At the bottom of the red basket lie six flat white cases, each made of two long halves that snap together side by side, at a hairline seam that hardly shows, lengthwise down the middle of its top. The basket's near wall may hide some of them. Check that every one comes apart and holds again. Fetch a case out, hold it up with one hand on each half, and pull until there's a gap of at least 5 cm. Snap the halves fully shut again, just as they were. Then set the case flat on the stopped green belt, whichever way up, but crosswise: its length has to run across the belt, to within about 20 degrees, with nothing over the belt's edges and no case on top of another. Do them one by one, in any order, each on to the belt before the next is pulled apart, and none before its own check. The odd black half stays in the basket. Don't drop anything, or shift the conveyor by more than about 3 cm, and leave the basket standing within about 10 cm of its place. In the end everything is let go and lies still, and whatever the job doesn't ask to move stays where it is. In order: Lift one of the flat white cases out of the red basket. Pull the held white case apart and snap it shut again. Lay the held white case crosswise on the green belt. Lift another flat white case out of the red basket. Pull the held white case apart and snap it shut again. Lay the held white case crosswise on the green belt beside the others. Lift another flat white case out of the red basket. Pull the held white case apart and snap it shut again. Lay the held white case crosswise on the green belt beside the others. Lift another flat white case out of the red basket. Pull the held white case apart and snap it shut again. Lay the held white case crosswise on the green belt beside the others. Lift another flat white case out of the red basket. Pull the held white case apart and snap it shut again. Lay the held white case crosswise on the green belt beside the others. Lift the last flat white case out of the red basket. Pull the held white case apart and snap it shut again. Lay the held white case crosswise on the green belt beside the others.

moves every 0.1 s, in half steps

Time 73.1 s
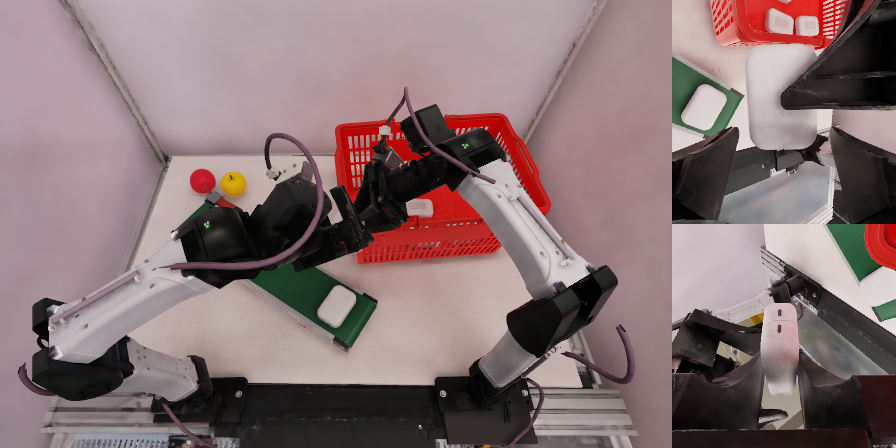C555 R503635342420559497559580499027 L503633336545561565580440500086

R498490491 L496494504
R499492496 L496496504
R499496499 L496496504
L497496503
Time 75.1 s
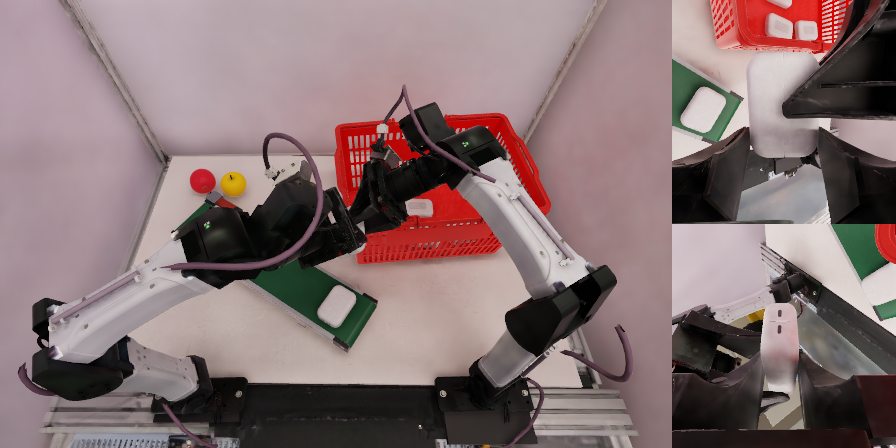C555 R503634341419559496559581501028 L503633336544560567580440501060

R500500500500502500528
R500500500500502500526
hold
hold
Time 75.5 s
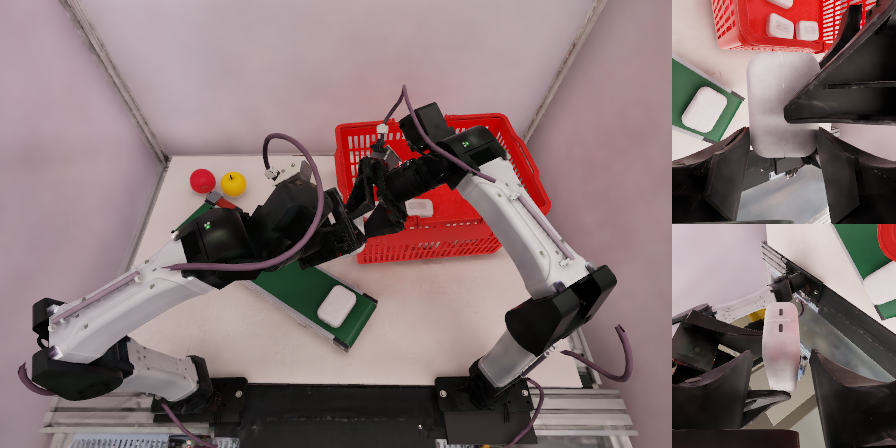C555 R503634341419559495559581501054 L503633336544560567580440501060

hold
hold
R516492499501500499509 L487508501
R530484500501500499509 L475518499
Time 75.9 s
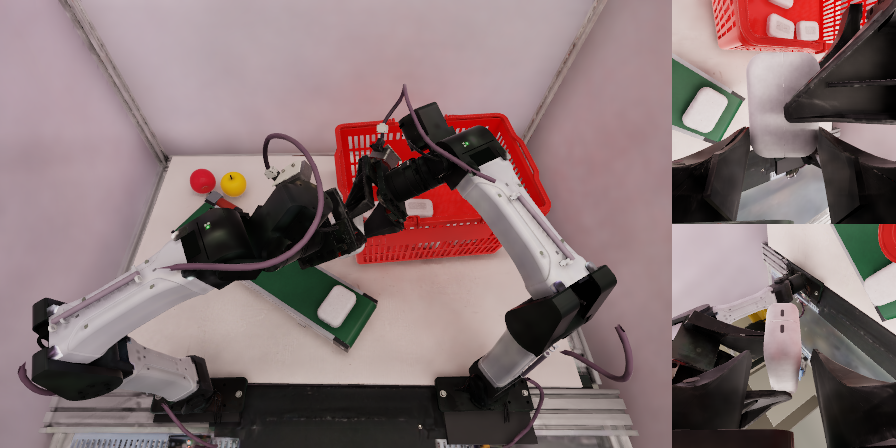C555 R503633341419558495558581501059 L502634336543560567581441500060

R543482523509498498507 L456538499503504503490
R554482548519494497500 L449546500504508504490
R551500572526488493500 L454548506510516508490
R544526582529484490500 L467548508512522511490
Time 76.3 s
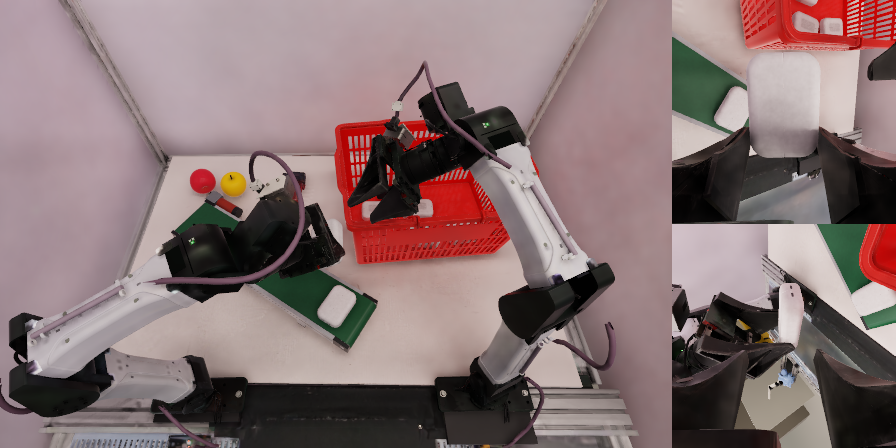C555 R509628349419558502558581510063 L492642336540562567585447498060

R535540568525482489500 L486542505512526511490
R535544566527480489500 L493548507512530513490
R539542570535478488500 L491550508513532518490
R536536564533480489500 L494544508512528513490
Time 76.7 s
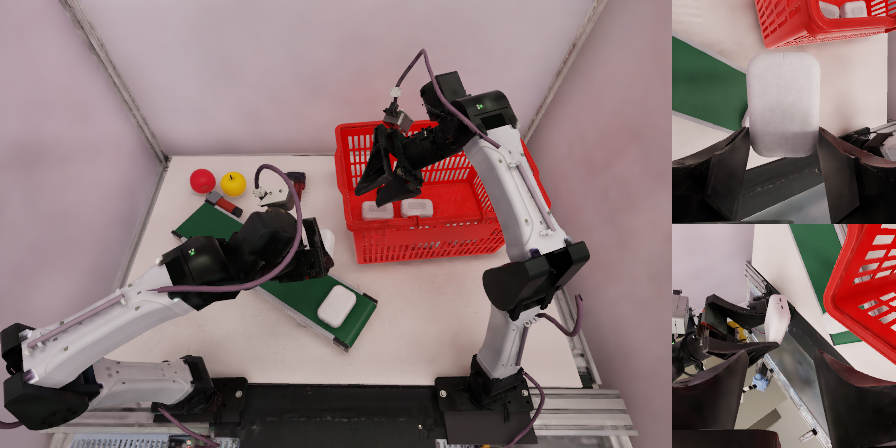C555 R512633360420560504559576526063 L488651336540564566590458486060

R539548570535478488516 L491546508515532516490
R542556570538476485516 L491548508516534518490
R537550559532480487511 L494540508513530515490
R539558562535478485500 L494548508515532516490
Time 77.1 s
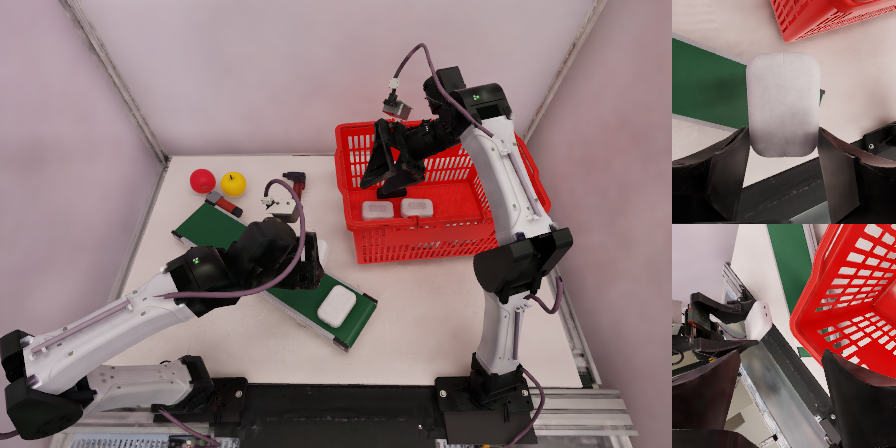C555 R516637368421561507558570542078 L484659337540565565592469474060

R542562564536476483500 L494554511516534518490
R537554556533478486500 L497546508512528513490
R537560559532476485500 L495554510513530515490
R538566557533474483500 L498556513515532514490
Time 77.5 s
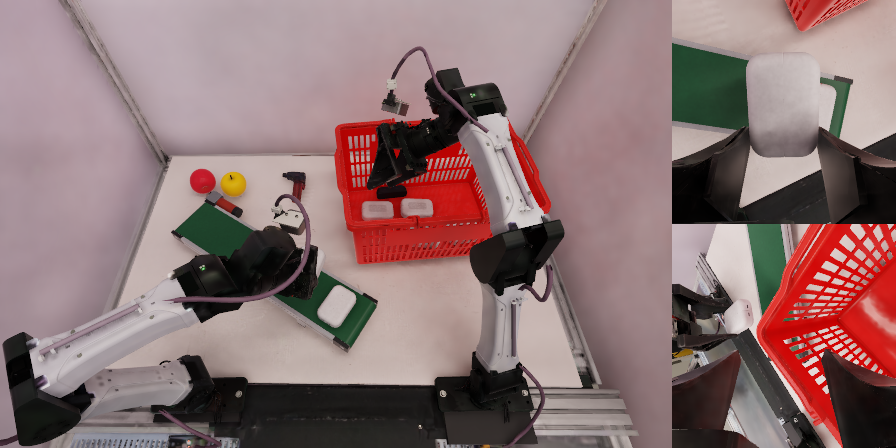C555 R519643375423563508556560557078 L481668338540567563591482462060

R534558553532478485500 L499554511514528512490
R538566554532476485500 L497562511511526512490
R539572559536472483500 L504562513512526508490
R534570553529476485500 L508552512510522502490
